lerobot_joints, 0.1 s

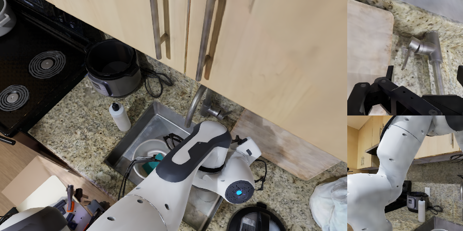R joints -61 30 44 -112 45 154 -93, 693 -184 343, 61 36 -70, -50 87 1, 88. Camera 328 -242 1135, 34 29 -89, 65 -76 0
{"j1.pos": -60.9, "j2.pos": 29.6, "j3.pos": 43.7, "j4.pos": -112.0, "j5.pos": 44.9, "j6.pos": 154.5, "j7.pos": -92.5, "grip.pos": 100}

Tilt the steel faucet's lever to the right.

{"j1.pos": -60.9, "j2.pos": 30.2, "j3.pos": 43.8, "j4.pos": -111.4, "j5.pos": 45.0, "j6.pos": 154.5, "j7.pos": -92.9, "grip.pos": 100}
